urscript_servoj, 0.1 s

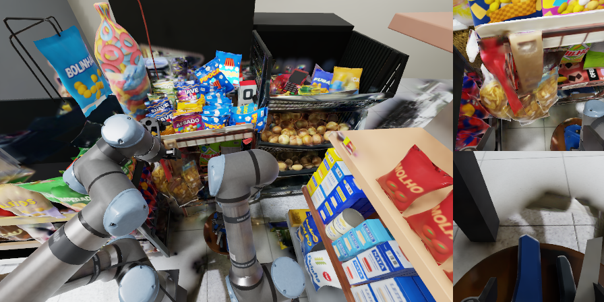R joints 101 -51 124 -122 -86 -172, 248 -51 310, -66 -6 -75, -4 100 -5, 88. L joints 42 -126 109 -93 -69 -45, 372 178 878, 48 0 -88, 0 -100 0, 88. Camera -93 -39 1404, 68 -4 -73, -6 -100 -1
servoj([1.7578, -0.8900, 2.1662, -2.1334, -1.5084, -3.0007]) # right
rq_move(0) # right
servoj([0.7285, -2.2019, 1.9080, -1.6170, -1.2045, -0.7845]) # left
rq_move(0) # left

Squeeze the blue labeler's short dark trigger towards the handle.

servoj([1.7558, -0.8662, 2.1622, -2.1546, -1.5072, -2.9988]) # right
rq_move(1) # right
